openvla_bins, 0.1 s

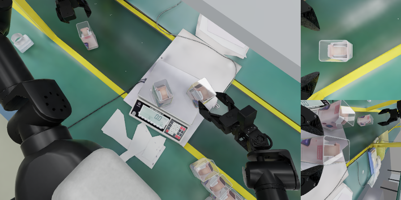R 226 -10 775, -44 -62 65, 87 -49 11, 67. L -350 -391 950, 0 22 98, -95 32 -7, 89. Camera 1008, 0 -22 -98

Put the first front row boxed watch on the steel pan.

128 118 135 128 128 128 111 128 128 128 128 128 128 244
